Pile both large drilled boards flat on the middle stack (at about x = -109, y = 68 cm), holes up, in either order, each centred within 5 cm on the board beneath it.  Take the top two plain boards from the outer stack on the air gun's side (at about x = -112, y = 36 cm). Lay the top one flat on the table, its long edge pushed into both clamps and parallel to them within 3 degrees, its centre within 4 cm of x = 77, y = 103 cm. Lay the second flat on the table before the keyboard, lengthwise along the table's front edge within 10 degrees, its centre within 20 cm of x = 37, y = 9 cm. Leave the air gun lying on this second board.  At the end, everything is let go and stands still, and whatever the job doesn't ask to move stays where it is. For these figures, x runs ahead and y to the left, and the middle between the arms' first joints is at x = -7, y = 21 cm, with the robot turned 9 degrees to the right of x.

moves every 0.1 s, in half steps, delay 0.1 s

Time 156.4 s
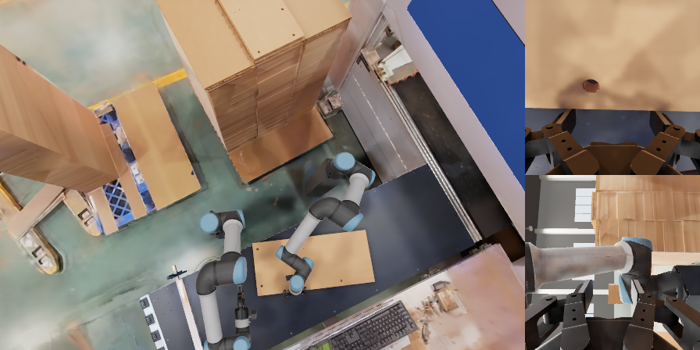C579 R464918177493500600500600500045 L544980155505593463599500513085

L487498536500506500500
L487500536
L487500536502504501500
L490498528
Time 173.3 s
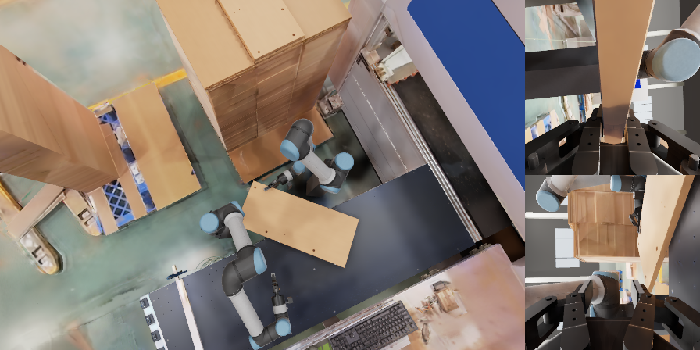C579 R510938189480511597503599489045 L500987321415498447496401510017

R530516511 L507520531496508494490
R525514508498496499500 L506518522496506494490
R523512507 L506518522496506494490
R525514508498496499500 L507518525495506496490
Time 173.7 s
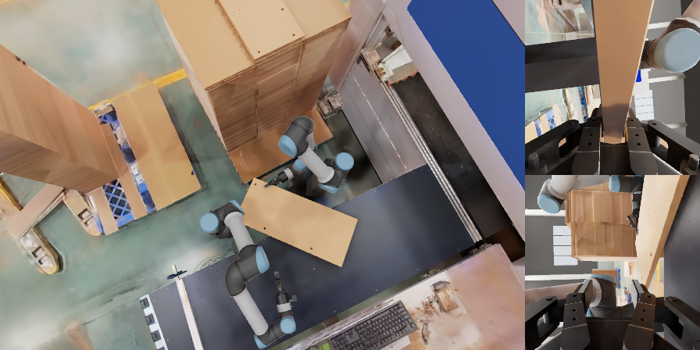C579 R515940191479512597504599488045 L500989325413498450495401512017

R530516511 L507522529495506496490
R530516511496496500500 L507520529495506496490
R530516511 L508522527496506494490
R530516511 L507520529495508496490
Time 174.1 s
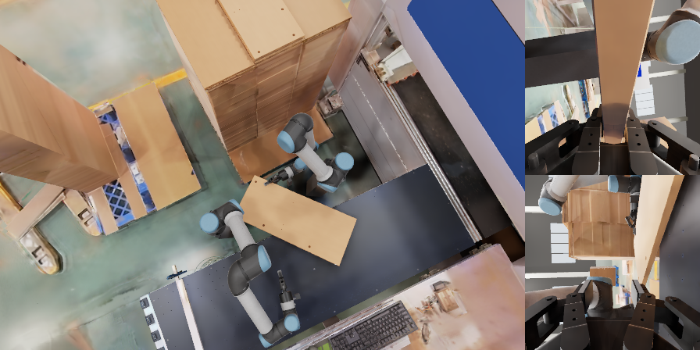C579 R519942192477514596504599487045 L500992330412498453495401514017

R525514508498498499500 L508518523495506496490
R525512508 L508518523495506496490
R524514510498496499500 L508520523496506494490
R530516512 L509522525496506494490
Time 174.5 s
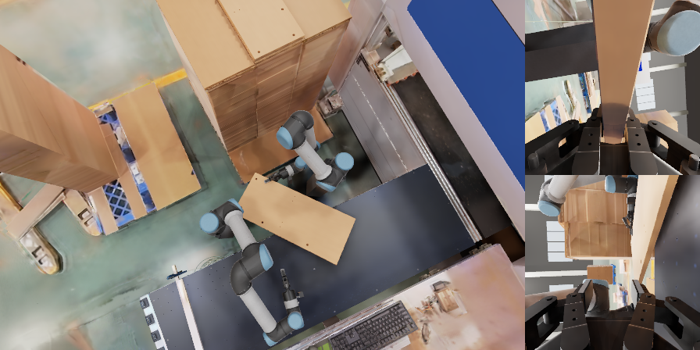C579 R524944194475516596505599485045 L501994335410499456494401516017

R530516512498496499500 L509522525495506496490
R530516511497496501500 L508520527495506496490
R530516511496496500500 L508522527495506496490
R524514510 L507518520497504497490
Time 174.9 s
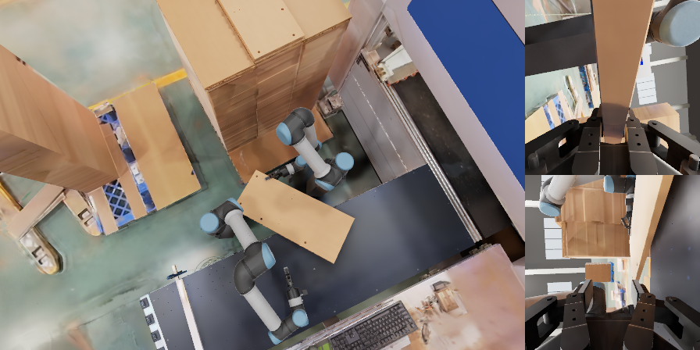C579 R530947196473517595506598484045 L501997341408500460493402518017

R524512510498498499500 L508518518497504497490
R524514510498496499500 L509518521497506497490
R530516512 L509522525495506496490
R529516514498496499500 L509522525495506496490
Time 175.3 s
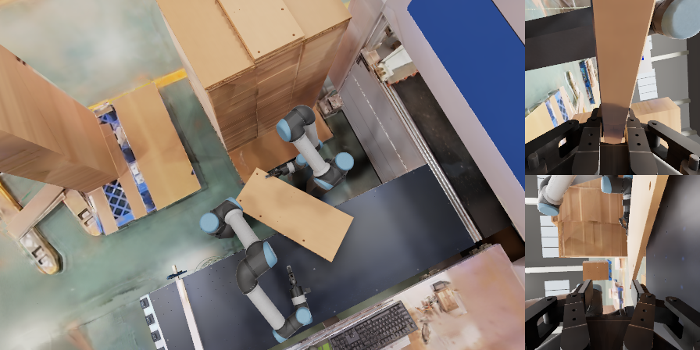C579 R533948198472519594506598482045 L502999344407500462492402519017

R529516514 L509522525495506496490
R529516514497496501500 L509522525495506496490
R524514510 L509518519497504497490
R523514512496496500500 L508518518497504497490
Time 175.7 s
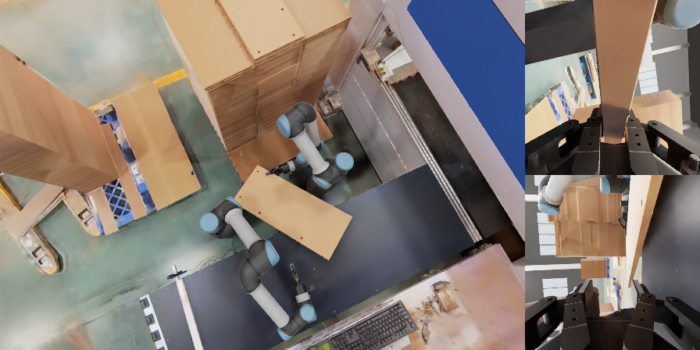C579 R539951200470521593507598481045 L503999350406501466491403521017

R523514512 L509518519497504497490
R528516516496496498500 L510522524495504496490
R529516514498496499500 L511522524495504496490
R528516516498494499500 L510522522495504496490
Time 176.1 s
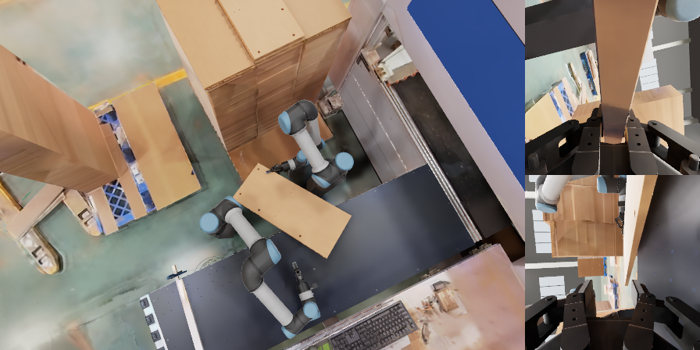C579 R543953202468523592508597479045 L504999354405502468491403522017

R529516514497496501500 L510522522495506496490
R523514512 L508518516497504497490
R522514514497496501500 L510520517497504497490
R522514516498496499500 L510520517497504497490
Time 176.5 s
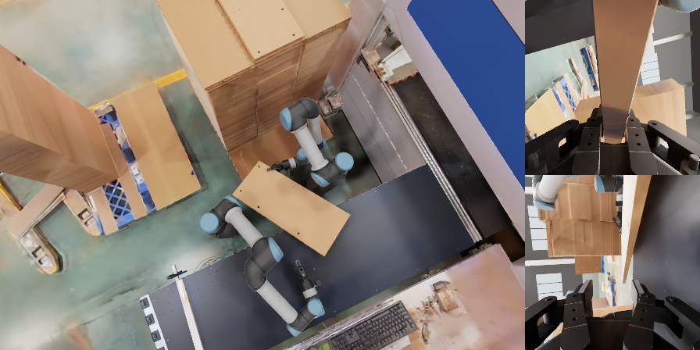C579 R548955205466524591509597477045 L504999359404503471490403524017

R527516518496494498500 L511522520495504496490
R525516517 L511522520495504496490
R525516517496496500500 L511522520495504496490
R524514516496496500500 L510520517497504497490
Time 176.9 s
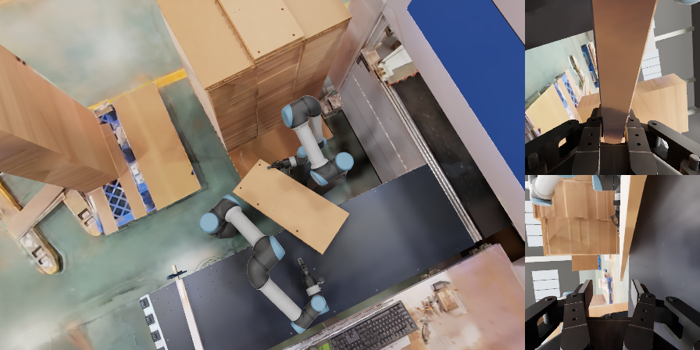C579 R552957207463527589510596475045 L506999363404504473489404525017

R522514514 L509518515497504497490
R513510510 L508512508
R511510509500498500500 L508512506
R511510511498496499500 L508512506496500498490
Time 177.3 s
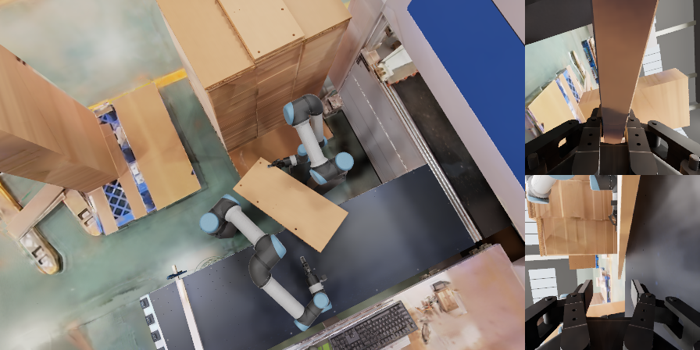C579 R555959209462528588511596474045 L506999367403505475488404526018

R514510512 L508514508
R512510512497496501500 L508512506496502498490
R511508509 L507512503
R511508511 L507512503497502497490
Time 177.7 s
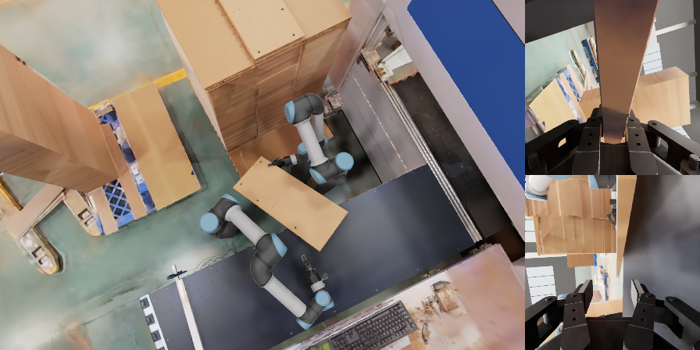C579 R557960211460530587512595473045 L507999369403505476488404527018

R509508510498498499500 L507510503
R509508510 L507508503
R508508508 L507508503496502498490
R506504507 L506508500
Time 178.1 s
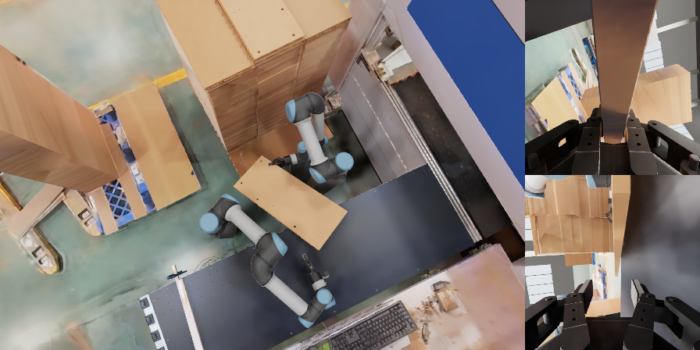C579 R559961213459531586512595472045 L508999371403506477487405527018

R507506505500498500500 L507508499
R507506505 L505506498
R507506505 L506506496
R504504506499498502500 L506506496
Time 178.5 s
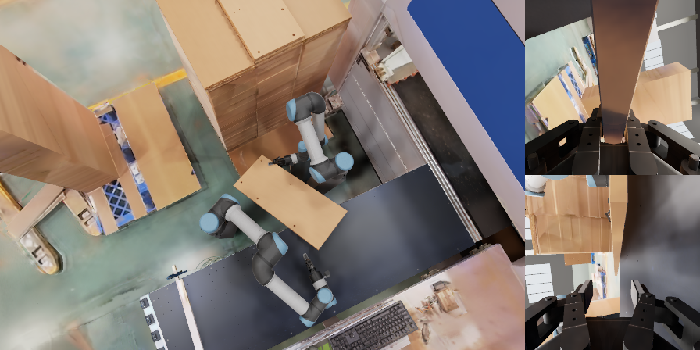C579 R560962213459531586513595472045 L508999372403506477487405528018

R504506506 L506506496
R504506506 L505506498
R504506506 L506506496
R505506504498498499500 L506506496496502498490
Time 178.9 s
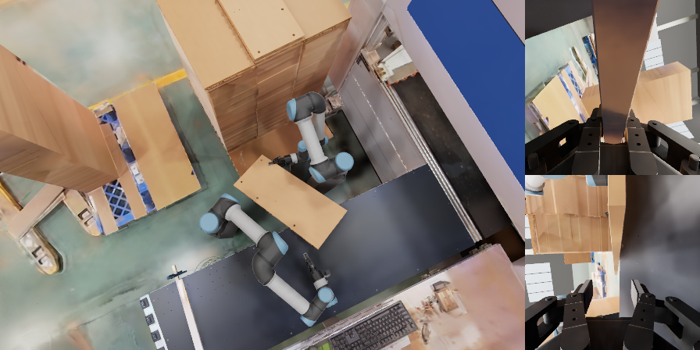C579 R561962214458531585512595471045 L508999373403506477487405528018

R505506504 L506504496
R505506504 L506504496
R504504506 L506506496
R504504506 L504506495
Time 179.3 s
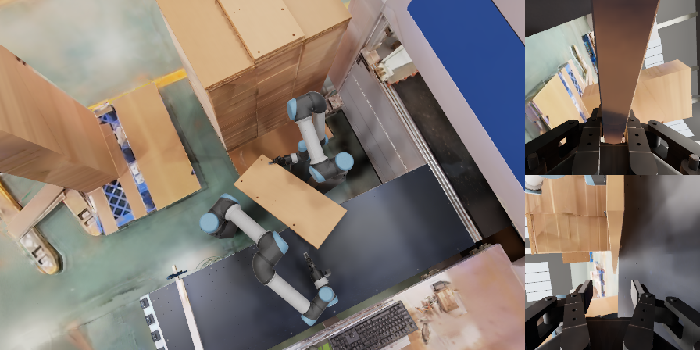C579 R561962215458532585513595470045 L509999374403506478487405528018

R505504504 L504506495
R505504504 L505504493
R503504503 L506502492
R501504503 L506502492
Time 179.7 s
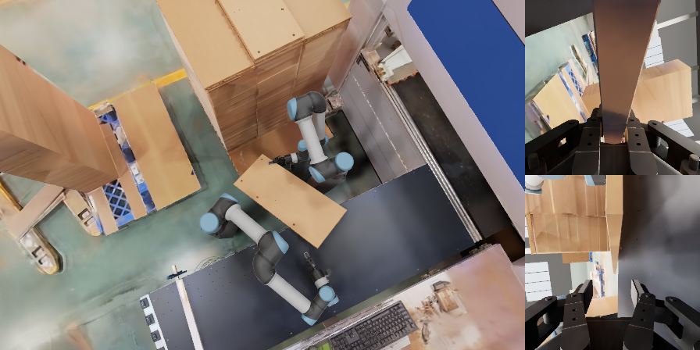C579 R562962215458533585513595470045 L509999374403506479487405529018

R499504502 L504502491
R499504502 L503500493
L503500493
L503500493
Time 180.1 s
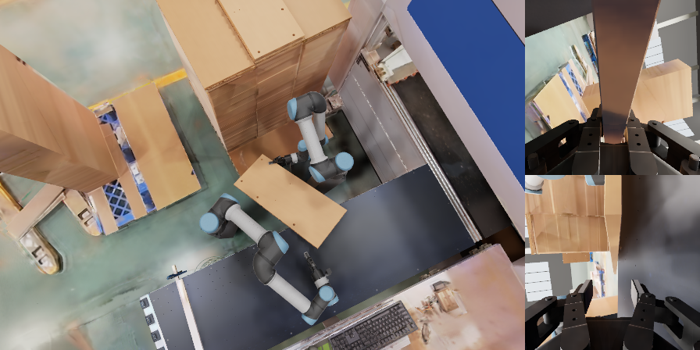C579 R562963215457532585513595470045 L509999374403506479487405529018

L503500493
L502500494
R510502508 L503500493
R519502517 L503500493
R525504523500502500500 L502500494
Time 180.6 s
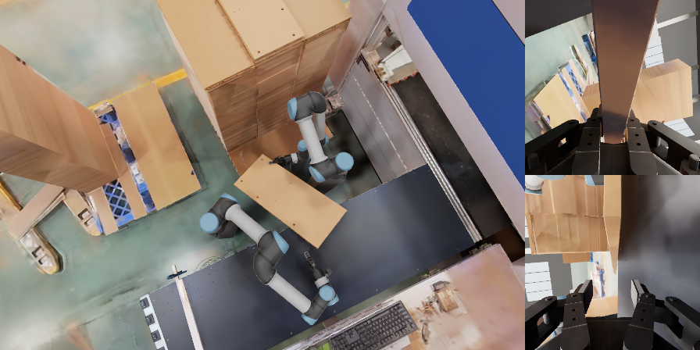C579 R563963216457532585513595470045 L509999374403506479487405529018

R525502523 L502500494
R523502523501504498500 L503500493
R523502523 L502500494
R523504523 L502500494
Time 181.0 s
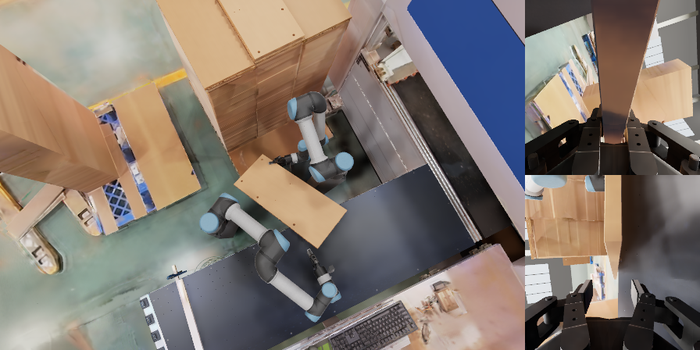C579 R567964220459532585513595471045 L509999374403507479487405529018

R525502523500502500500 L502500494
R523502523 L502500494
R523502523501504498500 L502500494
R523502523 L502500494
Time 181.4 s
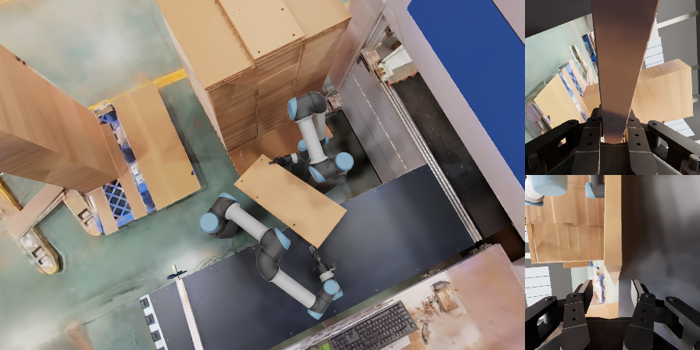C579 R572964224460532586513595471045 L509999374403507479487405529018

R522502525501504498500 L502500494
R519502523 L502500494
R517502520500504500500 L502500494
R517502516 L502500494
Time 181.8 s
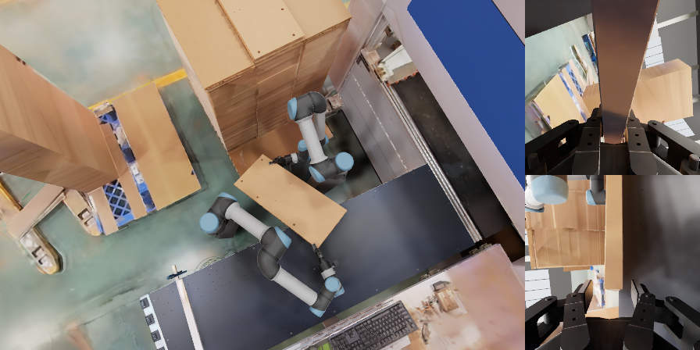C579 R575965229462532587513595471045 L509999374403507479487405529018

R515502515 L502500494
R511502511501502498500 L502500494
R508502512 L502500494
R508502512 L502500494
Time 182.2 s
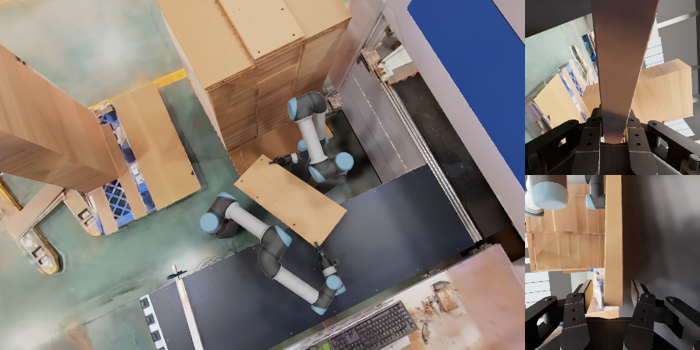C579 R578966231464532587513595471045 L509999374403507479487405529018

R508498512 L502500494
R509498510 L502500494
R508500508 L502500494
R508500508 L502500494
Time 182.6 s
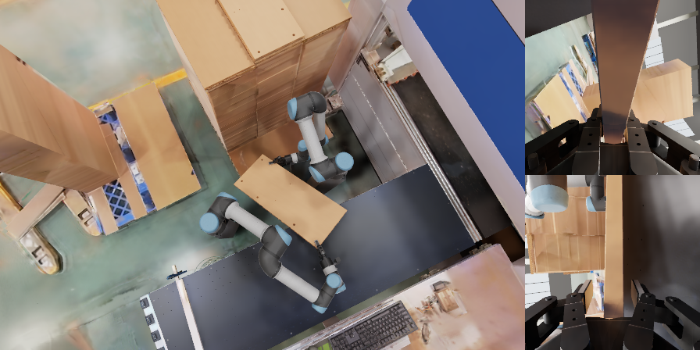C579 R579966233464532588513595471045 L509999374403507479487405529018

R506500507 L502500494
R506500507 L502500494
R504500506 L502500494
R504500506 L502500494
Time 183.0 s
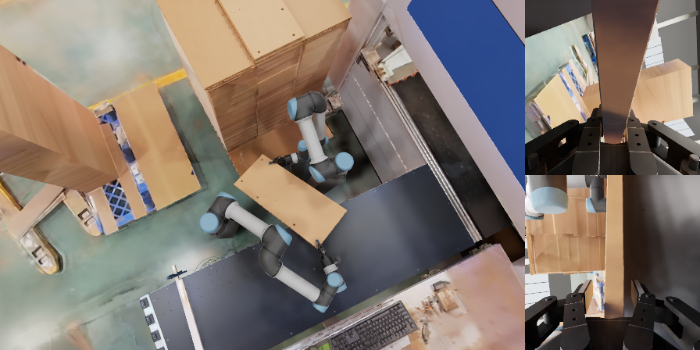C579 R580966235464532588513595471045 L509999374403507479487405529018

R504500506 L502500494
R505500504 L502500494
R505500504 L502500494
R503500503 L502500494
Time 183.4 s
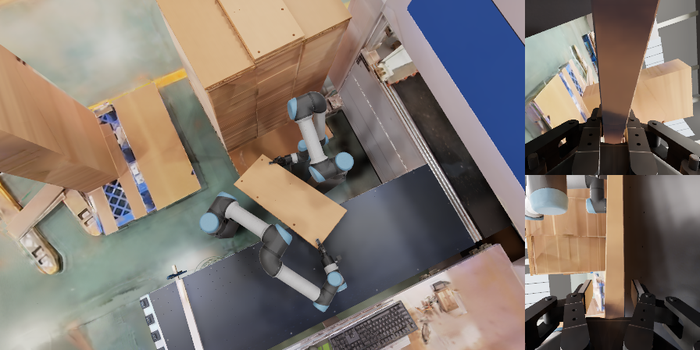C579 R581966236464532588513595471045 L509999374403507479487405529018

R502500505 L502500494
R502502505 L502500494
R504500506 L502500494
R505500504 L502500494
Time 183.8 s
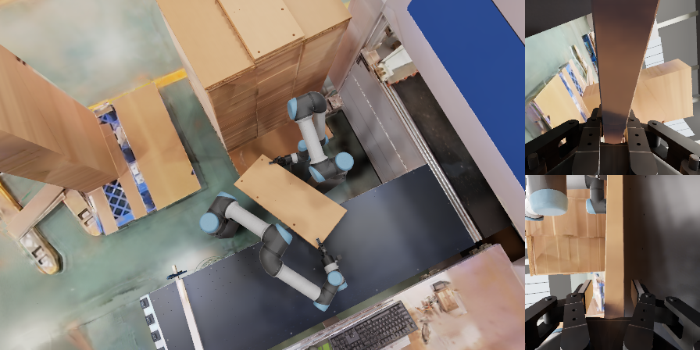C579 R581966236464532588513595471045 L509999374403507479487405529018

R505500504 L502500494
R503500503 L502500494
R503500503 L502500494
R501500503500500500460 L502500494
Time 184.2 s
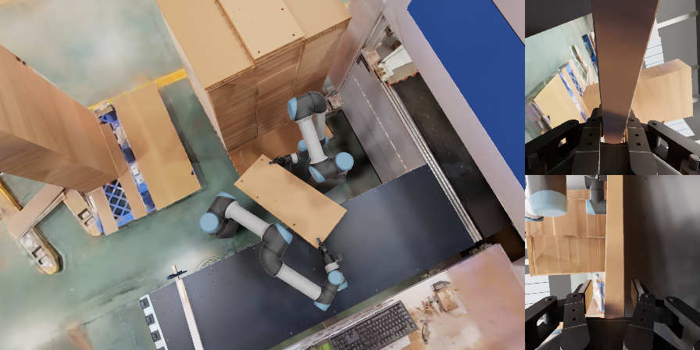C579 R582966237464532588513595471045 L509999374403507479487405529018

R500500500500500500460 L502500494
R500500500500500500460 L502500494
R500498500498500499472 L502500494
R500498500500500500483 L502500494
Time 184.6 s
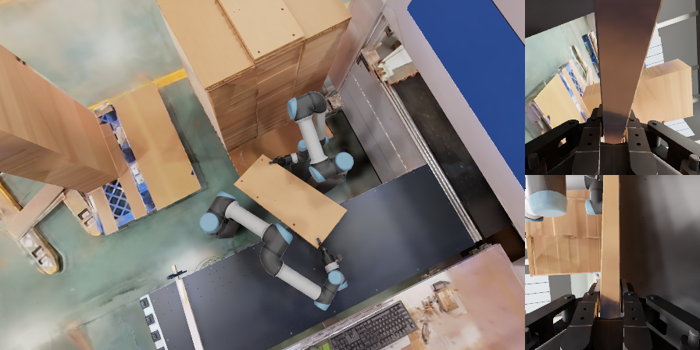C579 R582967237464532588513595471018 L509999374403507479487405529018

R500496500500500500482 L502500494
R499494502500500500482 L500500494
R499494502 L500500494
R499494502 L500500494
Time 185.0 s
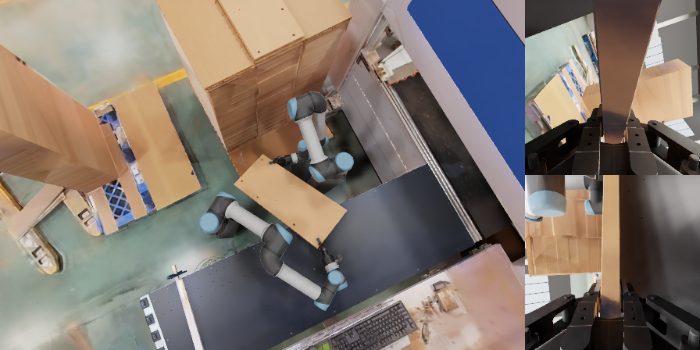C579 R582967237464533587513595470018 L509999374403506479487405529018

R500492500 L502498494
R500494500 L502498494
R499494502 L502498494
R499494502 L500500494
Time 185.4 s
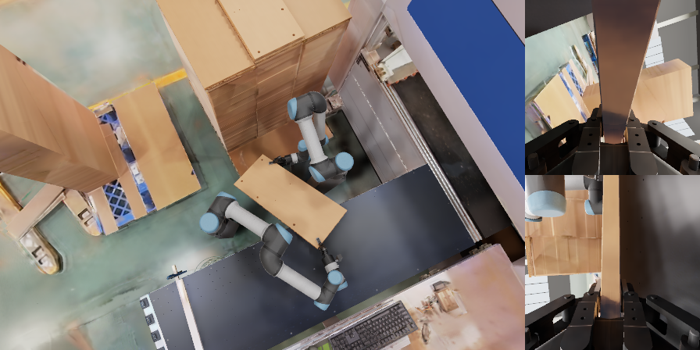C579 R582967237464533587513594470018 L509999374403507479487405529018

R499494502 L500500494
R499494502 L500498494
R499494502 L502498496
R499494502 L502498494
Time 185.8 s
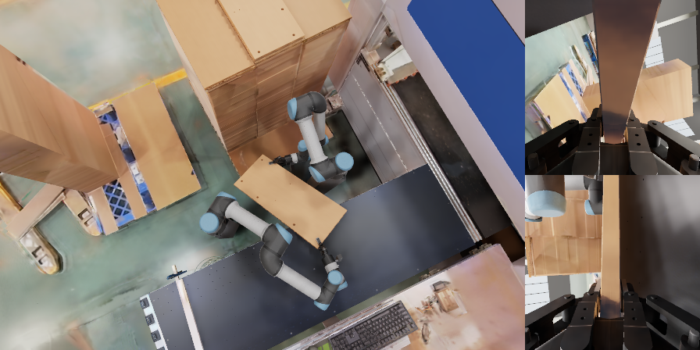C579 R582967237464533587513594470018 L509999374403507479487405529018

R499494502 L502498494
R499494502 L500498494
R499494502 L500498494
R498488504 L500494496
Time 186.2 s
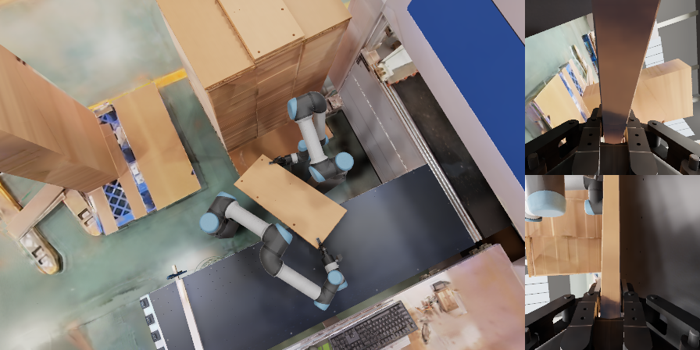C579 R582967237464533587513594470018 L509999374403507479487405529018

R498482504 L501488498
R493468506 L498470504
R488458508502502501490 L497456507500502500490
R465440511506504500490 L490424524504504500490
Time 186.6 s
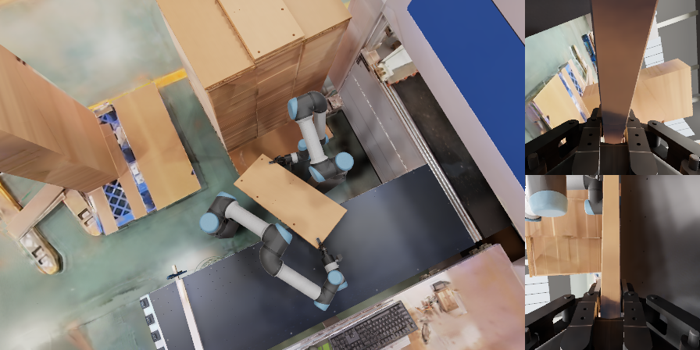C579 R582966237464533588513595470018 L509999374403507479487405529018

R445432512509508499490 L485402537507508499490
R448442511506508500490 L486414533506506500490
R465462507504506500490 L492446518
R480476502 L497470507502502501490
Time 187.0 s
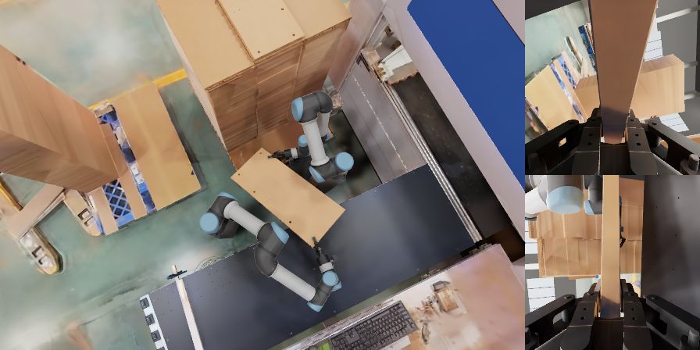C579 R573956239468529590511596474018 L506999381402507483489404526017

R479476504503502499490 L496468509
R479476504502504501490 L496468509503504499490
R477476503504504500490 L494468510
R477478503 L494468510502504501490
